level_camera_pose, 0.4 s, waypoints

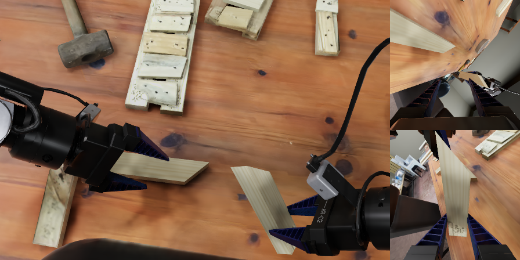R 141 719 83, -77 63 9, 46 45 77, 45. L -74 718 169, 81 58 -11, 55 -67 51, 74. Camera 863, 0 95 32, 100 0 0
R535680271423563509546545577045 L481679292581558489555433551074

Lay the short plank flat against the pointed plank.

R525677272409540510540577550000 L487676289595530488532409526075
